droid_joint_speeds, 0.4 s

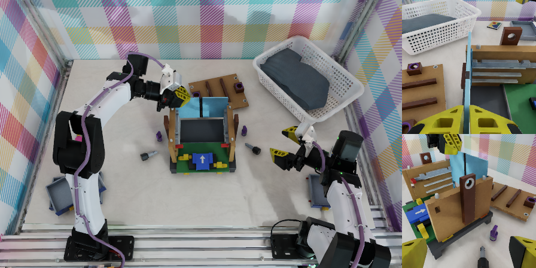R joints -18 55 23 -1 -69 -31, 259 -228 190, 59 78 -21, 80 -60 0, 68. L joints -14 118 94 -33 64 54, 421 44 191, 2 -93 -37, -100 -2 0, 4. Camera -159 -6 967, 50 1 -87, -1 -100 -1

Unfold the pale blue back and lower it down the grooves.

[0.00, 0.00, 0.00, 0.00, 0.00, 0.00, 0.26, 0.00, 0.00, 0.00, 0.01, 0.00, 0.00, 0.97]
